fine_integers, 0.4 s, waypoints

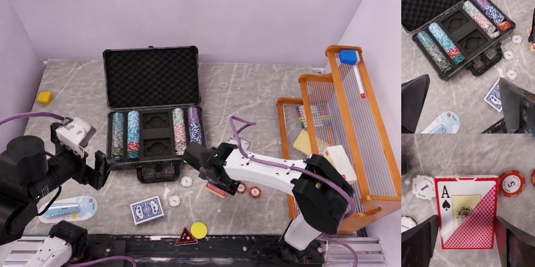R 205 -110 58, 43 -25 -87, -50 -87 1, 65. L 170 207 303, 78 -50 -38, -55 -83 -3, 86. Camera -166 1 953, 52 -5 -86, -1 -100 5
20521,-11012,5812,28102,-7443,7458,6540,17029,20660,30254,22825,-7082,15394,8600

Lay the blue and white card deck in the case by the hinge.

21079,-10404,13199,28557,-6312,7702,5100,16107,19310,26157,23584,-9261,13569,8600
